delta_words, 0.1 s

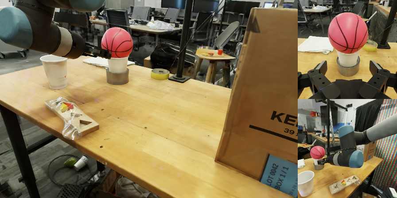R -162 176 680, 41 37 83, 90 0 -44, 85. Camera 312, 3 44 90, 100 -6 0

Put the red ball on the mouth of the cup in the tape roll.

done
